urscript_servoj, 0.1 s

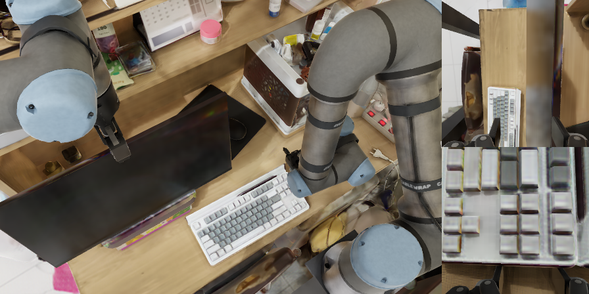R joints -99 -138 -143 9 104 -99, 316 -426 19, 1 24 -97, 100 -1 1, 55. L joints -106 -90 -88 -95 89 -106, 418 43 543, -7 0 -100, 100 0 -7, 56. Camera 36 52 1127, 42 -26 -87, -53 -85 0
servoj([-1.7320, -2.4028, -2.4986, 0.1548, 1.8095, -1.7271]) # right
rq_move(96) # right
servoj([-1.8463, -1.5767, -1.5436, -1.6650, 1.5509, -1.8562]) # left
rq_move(92) # left

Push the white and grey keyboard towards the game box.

servoj([-1.6184, -2.4296, -2.5405, 0.2487, 1.8125, -1.6167]) # right
rq_move(97) # right
rq_move(91) # left
